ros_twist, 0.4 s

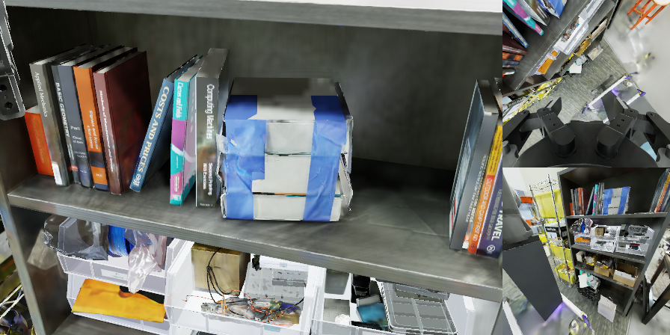R 358 -20 310, 7 -3 -100, -66 -75 -2, 85. Camera 45 -403 460, 82 34 -47, 38 -92 0

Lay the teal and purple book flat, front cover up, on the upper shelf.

twist: {linear: {x: 0.110, y: -0.040, z: -0.076}, angular: {x: -0.09, y: -0.34, z: 0.15}}
gripper: {position: 0.085}
